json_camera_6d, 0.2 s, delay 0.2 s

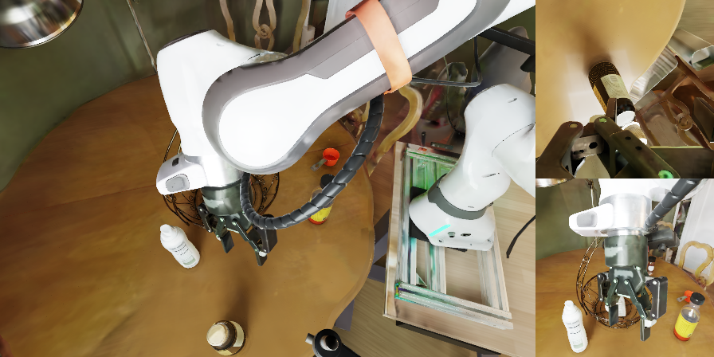R -40 134 474, 16 85 51, 84 16 -52, 72. Camera 732, 0 -54 -84
{"arm": {"position": [-0.040, 0.134, 0.474], "rotation": [0.526, -0.505, 0.684, 0.836, 0.159, -0.525], "gripper": 0.072}}

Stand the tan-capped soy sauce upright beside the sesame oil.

{"arm": {"position": [-0.080, 0.176, 0.453], "rotation": [0.167, -0.406, 0.898, 0.973, -0.076, -0.216], "gripper": 0.071}}
